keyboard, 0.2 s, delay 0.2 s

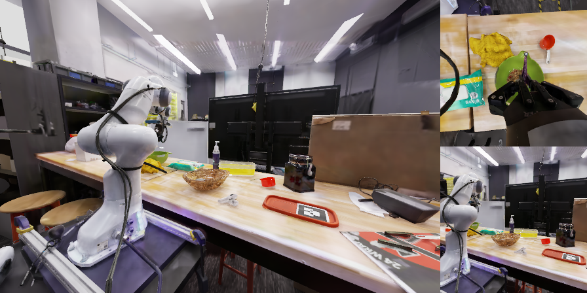R -518 146 1129, -21 93 -32, -85 -1 52, 16. Camera 306, 0 13 99, 100 -1 0

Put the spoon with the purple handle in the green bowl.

> x15
